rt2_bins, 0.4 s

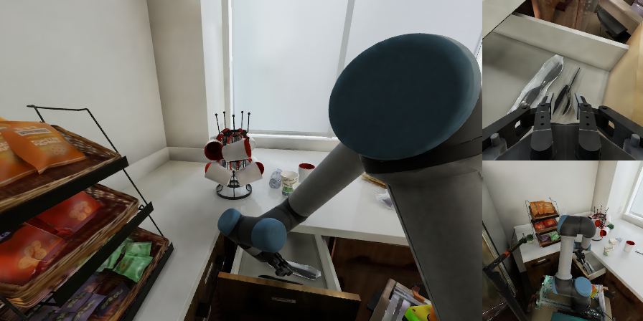R 425 -54 -64, -40 -53 -75, -82 58 3, 29. Camera 203 411 504, 64 -69 -34, -74 -68 0

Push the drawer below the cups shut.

0 127 128 131 134 126 184 167
